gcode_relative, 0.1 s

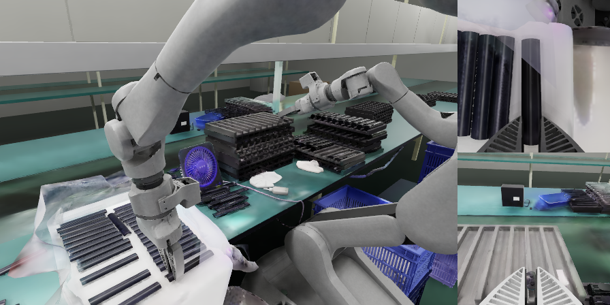R 616 -99 228, 88 -7 -46, -6 -100 4, 11. L 359 559 17, 1 -14 -99, -100 -5 0, 19. Camera -94 782 490, 71 -60 -36, -64 -77 0

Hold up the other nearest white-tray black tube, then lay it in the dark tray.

T1 G91 G1 X-0.6 Y0.8 Z-1.1 A0.0 B0.0 C0.0 S5.5
T2 G91 G1 X0.3 Y0.6 Z0.3 A0.0 B0.0 C0.0 S12.3
